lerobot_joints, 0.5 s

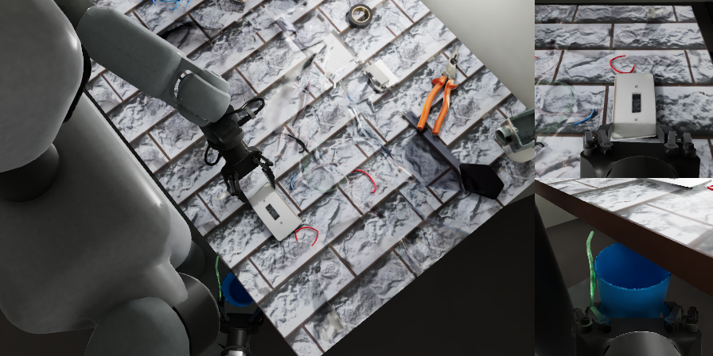R joints 64 -75 -138 85 -8 33 -40, 88 -196 -117, 54 61 -58, 75 -66 0, 79. L joints 32 -51 48 -108 -13 37 26, 246 -73 15, 0 -63 -78, -100 0 0, 65. Camera 106 -268 1149, 15 18 -97, 78 -63 0
{"right_j1.pos": 63.8, "right_j2.pos": -74.9, "right_j3.pos": -138.2, "right_j4.pos": 84.6, "right_j5.pos": -7.8, "right_j6.pos": 33.0, "right_j7.pos": -40.1, "right_grip.pos": 88, "left_j1.pos": 31.6, "left_j2.pos": -50.7, "left_j3.pos": 48.2, "left_j4.pos": -107.9, "left_j5.pos": -13.4, "left_j6.pos": 37.1, "left_j7.pos": 25.9, "left_grip.pos": 73}

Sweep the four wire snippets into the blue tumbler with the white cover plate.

{"right_j1.pos": 63.8, "right_j2.pos": -74.9, "right_j3.pos": -138.2, "right_j4.pos": 84.6, "right_j5.pos": -7.8, "right_j6.pos": 33.0, "right_j7.pos": -40.1, "right_grip.pos": 43, "left_j1.pos": 24.6, "left_j2.pos": -43.2, "left_j3.pos": 46.7, "left_j4.pos": -117.1, "left_j5.pos": -20.0, "left_j6.pos": 41.0, "left_j7.pos": 28.8, "left_grip.pos": 27}
